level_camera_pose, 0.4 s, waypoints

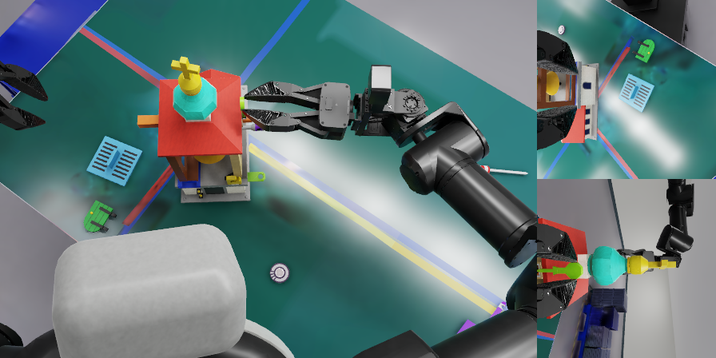R -31 793 370, -100 1 10, 10 0 100, 21. L -391 821 375, 38 92 1, -4 1 100, 39. Camera 1114, 0 96 29, 100 0 0
R492698343400501510510500600021 L402705344538592501496501600039

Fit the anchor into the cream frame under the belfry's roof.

R492699343401501510510500599000 L402705344538592501496501600038
